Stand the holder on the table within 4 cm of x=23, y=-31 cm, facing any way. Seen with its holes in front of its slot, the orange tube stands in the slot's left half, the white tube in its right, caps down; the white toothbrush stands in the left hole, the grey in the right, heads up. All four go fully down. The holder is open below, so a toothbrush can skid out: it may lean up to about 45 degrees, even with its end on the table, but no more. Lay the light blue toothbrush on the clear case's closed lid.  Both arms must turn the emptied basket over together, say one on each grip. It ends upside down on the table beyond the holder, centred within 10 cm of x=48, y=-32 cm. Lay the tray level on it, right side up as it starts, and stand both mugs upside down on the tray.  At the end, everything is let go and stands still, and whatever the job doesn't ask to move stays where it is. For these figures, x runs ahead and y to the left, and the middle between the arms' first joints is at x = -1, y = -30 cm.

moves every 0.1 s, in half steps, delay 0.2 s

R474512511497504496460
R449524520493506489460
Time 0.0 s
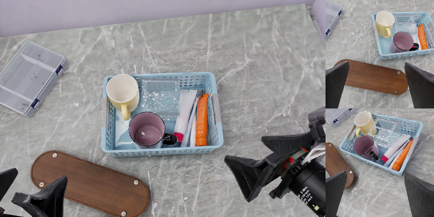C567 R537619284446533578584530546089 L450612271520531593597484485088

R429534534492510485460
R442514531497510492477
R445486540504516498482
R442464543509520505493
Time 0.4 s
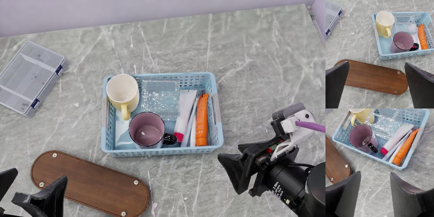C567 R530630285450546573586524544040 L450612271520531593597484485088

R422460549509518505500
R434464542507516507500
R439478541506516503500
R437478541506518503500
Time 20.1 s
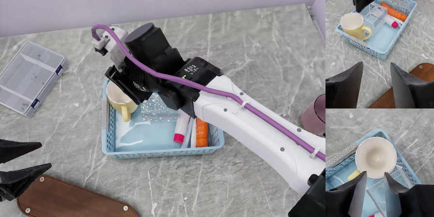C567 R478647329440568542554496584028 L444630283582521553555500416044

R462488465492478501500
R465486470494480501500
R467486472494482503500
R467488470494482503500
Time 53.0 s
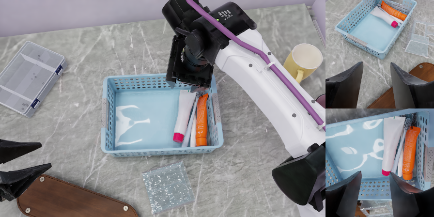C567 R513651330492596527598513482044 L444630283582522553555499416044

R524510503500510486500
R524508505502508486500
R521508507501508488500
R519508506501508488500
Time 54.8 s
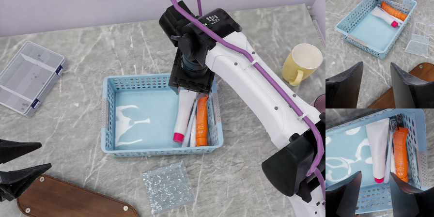C567 R517662329505598519596500472044 L444630283582522553555499416044

R490578503
R487578505
R485566508505500507500
R484542512507500507500
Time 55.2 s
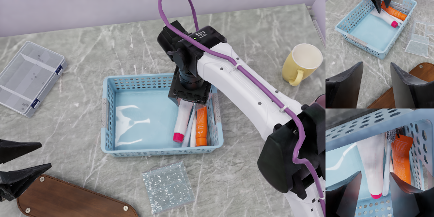C567 R518676327509599513595495470044 L444630283582522553555499416044

R487524508505500507500
R489518507503500504500
R487518507503498504500
R487516507503498506500
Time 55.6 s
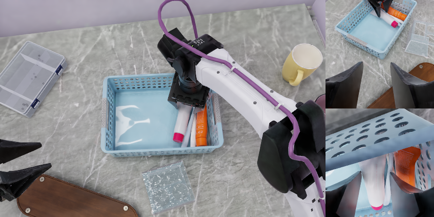C567 R518681328509599514595496470044 L444630283582522553555499416044

R487516507503498506500
R489518507503500504500
R487518505503498504500
R487518505503498504500
R487516507503498506500
R489518507503500506500
R489516507503500506500
R487518505503498504460
R487518505503498504460
R487518505503498504468
R492516501502498504475
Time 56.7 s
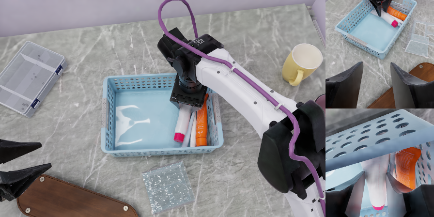C567 R518681328508599515595497470029 L444630283582522553555499416044

R492516501502500504475
R492514501500500504475
R492490497
R493468491
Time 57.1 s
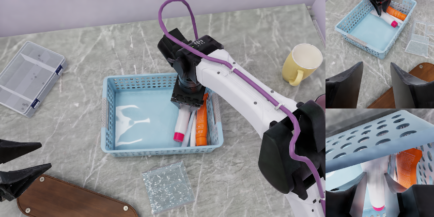C567 R518681329508598516595497470026 L444630283582522553555499416044

R491436489503498504490
R492404487508500503490
R495360489516500504490
R493316491524500505490
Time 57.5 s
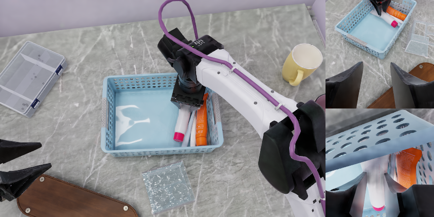C567 R518681329508598516595497470026 L444630283582522553555499416044

R493332491524498505490
R495318489528498505490
R502320486530500502490
R506360485522500501490
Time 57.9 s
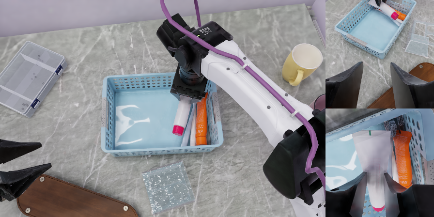C567 R516666329506597522595501469026 L444630283582522553555499416044

R506394483516500500490
R509432475508498499490
R509450479
R504452482506498499490
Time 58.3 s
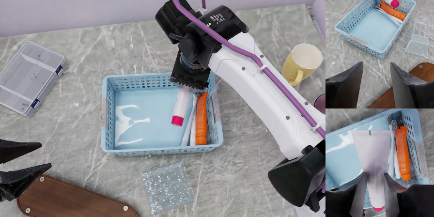C567 R516652330505595531595505469025 L444630283582522553555499416044

R504452484506498499490
R502454486506498501490
R499458492508500503490
R500472498506500503490
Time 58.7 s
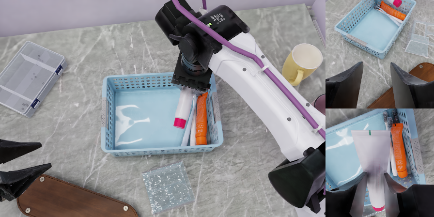C567 R517650328507595531595503469025 L444630283582522553555499416044

R500488502
R500506504
R498516504
R498518502
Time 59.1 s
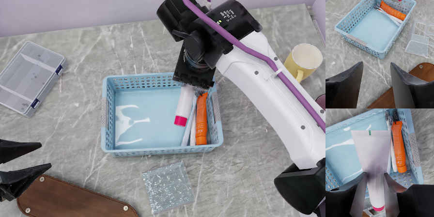C567 R517643327505594535595506470025 L444630283582522553555499416044

R500518502
R498518502
R500518502
R500518502
R500518502
R500516502
R500514502
R500510502
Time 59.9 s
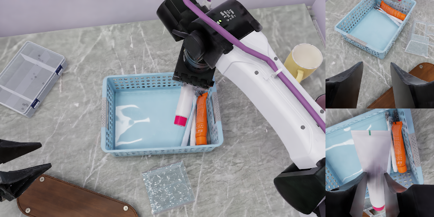C567 R517644327505594535595506470025 L444630283582522553555499416044

R500504502
hold
hold
hold
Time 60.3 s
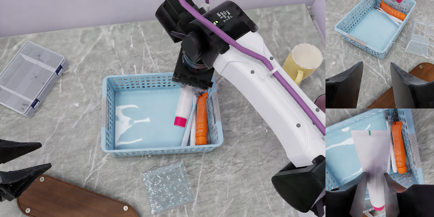C567 R517645328506594534595505470025 L444630283582522553555499416044

R496490481516496500490
R492480463531492498490
R488460446547488496490
R469410454568486504490
R461386471579486512490
R470394478579490510490
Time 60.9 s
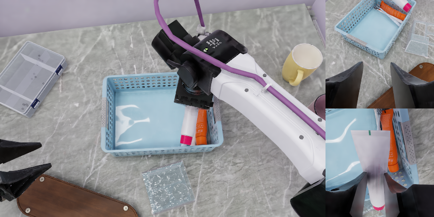C567 R518652318512592536597497475025 L444630283582522553555499416044

R480414479574492505490
R483428476572492503490
R483432472570492500490
R484426470572492503490
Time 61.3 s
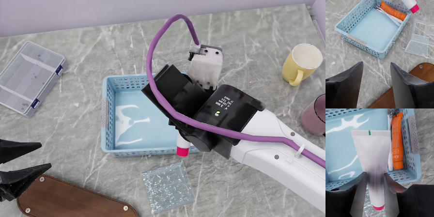C567 R514643309506577563599505485025 L444630283582522553555499416044

R484420470574492505490
R486420468574494505490
R486422468572494505490
R486424466572494505490
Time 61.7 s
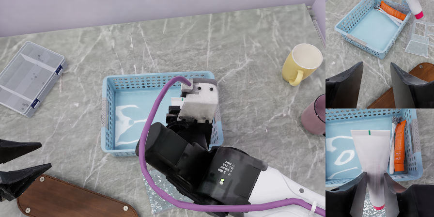C567 R512641300501557582600504496025 L444630283582522553555499416044

R486424462572496507490
R490424463569496508490
R493424477555502511490
R494426481547504514490
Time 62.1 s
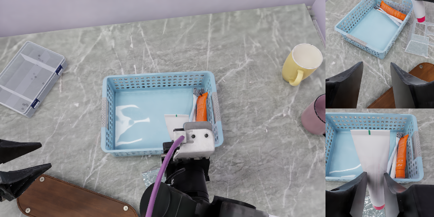C567 R509639292493532594600500507025 L444630283582522553555499416044

R496432483540504515490
R496448479535502512490
R496468483525502509490
R495476493515504510490
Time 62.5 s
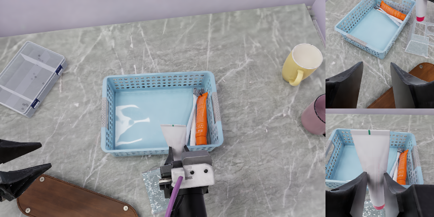C567 R508635288490511599599498510025 L444630283582522553555499416044

R496482498509504509490
R497490496507502509490
R495500495505500507490
R495508493
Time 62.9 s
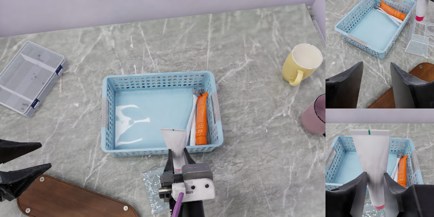C567 R508634287491504600600500509025 L444630283582522553555499416044

R493502493
R493494493
R493490495
R493492495
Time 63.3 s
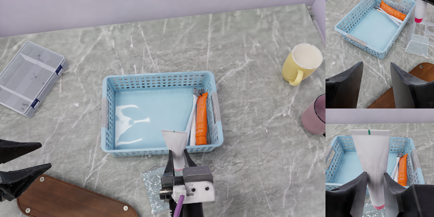C567 R508636287492503600600501508025 L444630283582522553555499416044

R495494495
R495494495
R497496496
hold
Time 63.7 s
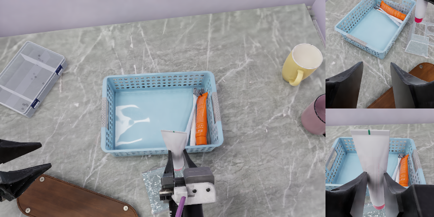C567 R507635287492502600600502508025 L444630283582522553555499416044

hold
hold
hold
R499500494
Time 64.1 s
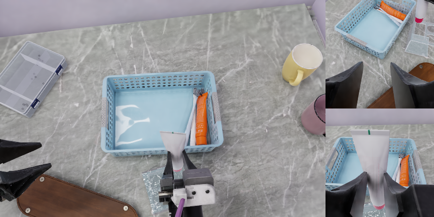C567 R507635286491502600600502509025 L444630283582522553555499416044

R499500490500500504490
R500500484499500508490
R502500482499500510490
R505500489499500508490
R505498495499502508490
R506494499499502508490
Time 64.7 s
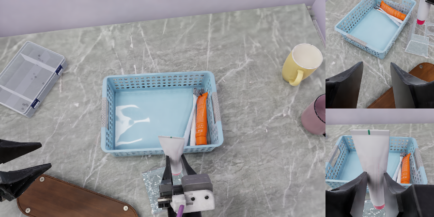C567 R506636284490502599599502510025 L444630283582522553555499416044

R504492500499502508490
R504492500499502508490
R504492500499502508490
R504492500
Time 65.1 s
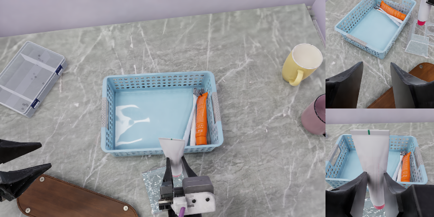C567 R507636283490502599599503510025 L444630283582522553555499416044

R504494500
R502502498
R502512498
R500518498
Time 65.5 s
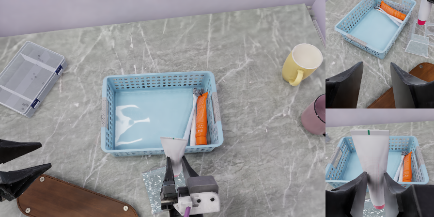C567 R507635283491502600599507509025 L444630283582522553555499416044

R500524496
R498526496
R497530496
R494530497
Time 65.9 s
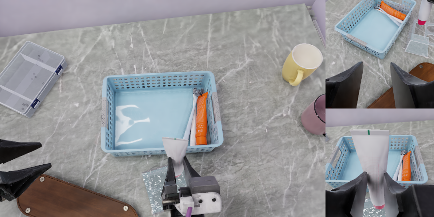C567 R508636283491502600599507509025 L444630283582522553555499416044

R494532497
R496530498
R497530496
R497530496
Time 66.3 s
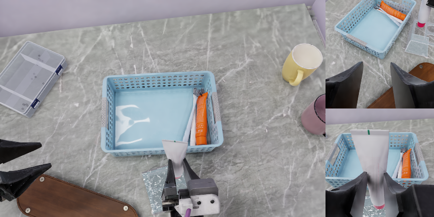C567 R508639283491502600599506509025 L444630283582522553555499416044

R497530496
R497530496
R497530496
R497530496
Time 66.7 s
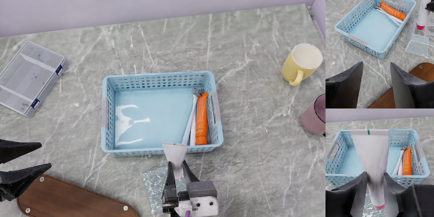C567 R508642282491502600599506509025 L444630283582522553555499416044

R497530496
R498530496
R497530496
R498526498
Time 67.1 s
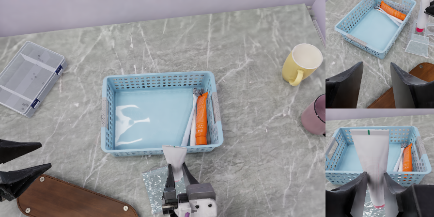C567 R508645282491502600599506509024 L444630283582522553555499416044

R496526498
R498526496
R498528496
R498530496
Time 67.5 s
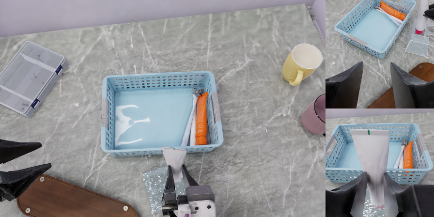C567 R508647282491502600599506509024 L444630283582522553555499416044

R498530496
R498530496
R498528496
R498528496
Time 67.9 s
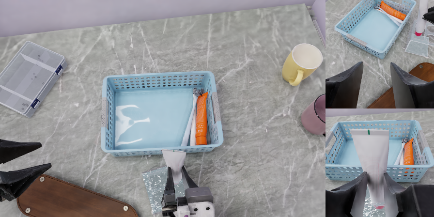C567 R508650281491502600599506509024 L444630283582522553555499416044

R500526496
R500528496
R500530496
R498530496
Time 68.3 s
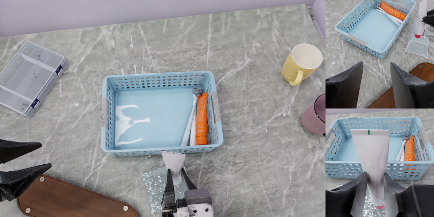C567 R508653281491502600599506509024 L444630283582522553555499416044

R500530496
R500526496
R500520496
R500516496
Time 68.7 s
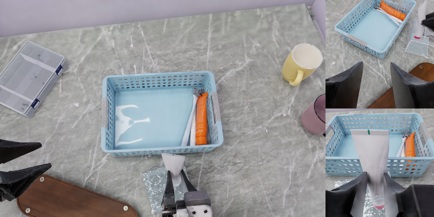C567 R508656280491502600599506509024 L444630283582522553555499416044

R500514498
R500514498
R500514498
R500514498
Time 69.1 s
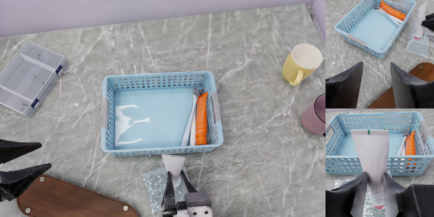C567 R508656280491502600599507509024 L444630283582522553555499416044

R500512498
R500508500
R500502500
hold
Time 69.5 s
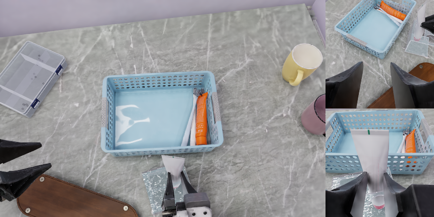C567 R508658280491502600599506509024 L444630283582522553555499416044

hold
hold
hold
R500500500500500498514
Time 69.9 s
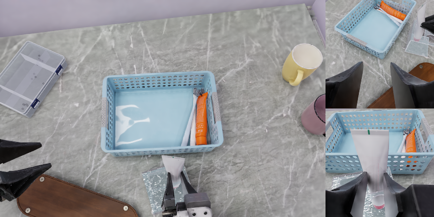C567 R508658280491502600599507509024 L444630283582522553555499416044

R500500500500500498511
R500500500500500498510
hold
hold
hold
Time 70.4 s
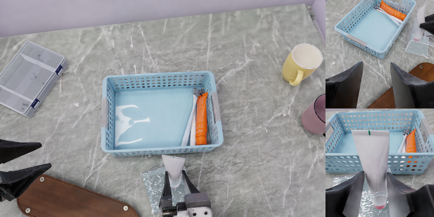C567 R507658280491502600599507509035 L444630283582522553555499416044

hold
hold
R502500482 L524506519494494503482
R504498464 L546512538487486508482
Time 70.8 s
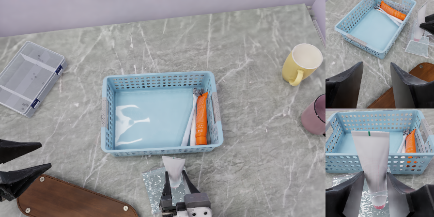C567 R508658280491502600599506509035 L444630283582522553555499416044

R506496450 L562516552482480512487
R510496449495502493500 L567514562482474516500
R515494456492504487500 L553514575480466516500
R516490464494502483500 L549518576480462516500
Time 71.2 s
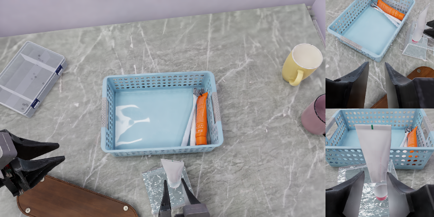C567 R507658274489502599599505511035 L453632286581528552555497416026

R513490475492508487500 L525514563484466512500
R522494483491506491500 L526502568488464513500
R537494492490508499500 L534494573492464513500
R549482496491508507500 L547492578492466515500
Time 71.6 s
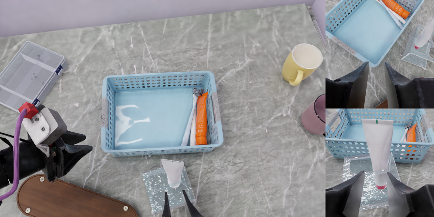C567 R507656268487505599599502513035 L462637291574541554562491422026

R565464514481504506500 L564500574490466517500
R573452531473502503500 L560504572488462517500
R573452543468500498500 L557504565488462517500
R574466553465498490500 L560508558488462517500
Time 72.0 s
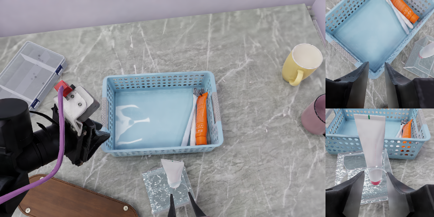C567 R511655268488511599599502512035 L472639299565551557570490429026

R570484551460492477500 L560512550484460516500
R565492544461488471500 L562516540484462516500
R563492542459486471500 L567518532484462516500
R560490539459484475500 L565522526484462516500
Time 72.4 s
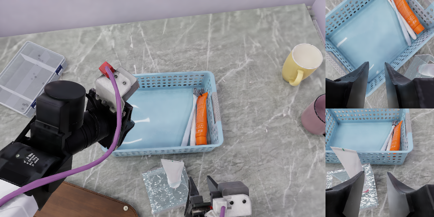C567 R521646276489525596599508509035 L484642305553561559578491438026

R554484541458484479500 L568522522484462516500
R552478540458484485495 L570524519484462516500
R550480540459484487495 L569524516484462518500
R550486538459482489500 L567524514484462518500
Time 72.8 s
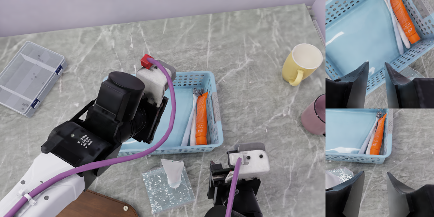C567 R532645285491544589599499510034 L497647308542570557585492448026

R550492538459482491500 L567526510484464518500
R550494538458480495500 L566528506484464518500
R546494540458480497500 L564530504483464520500
R545502542458480497500 L536520500488472517500
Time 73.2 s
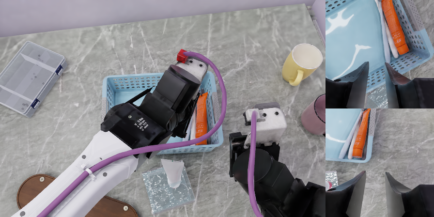C567 R542644293494561579599495512030 L511651310530578554591494458026

R544506540458480497500 L508512497494478513500
R540504537462480499500 L483504492497484510500
R525496523473482503500 L482492502503486506500
R518492520477484505500 L489486509507488505500
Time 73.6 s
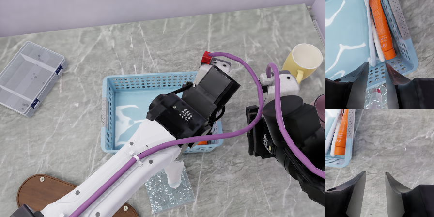C567 R553647301495576564599494515030 L519656308521584550594496466026

R516490518481486506500 L493484511508490503500
R517486522483490504500 L495484511508492503500
R521488523487494505500 L501486510506496501500
R516486516489494505500 L502492504
